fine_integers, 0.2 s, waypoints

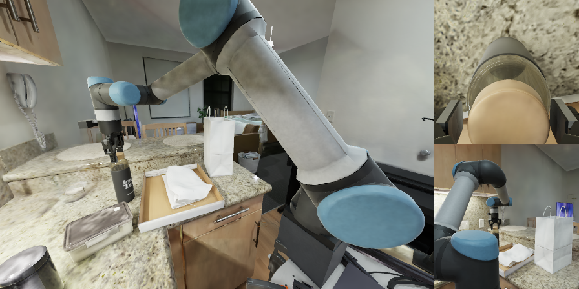R 551 520 99, 0 0 -100, 96 -27 0, 59. Camera -130 440 323, 82 -50 -29, -52 -86 1
55085,52004,9867,25038,18957,-42,5937

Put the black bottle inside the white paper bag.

55125,52057,10789,24966,19054,-11,793
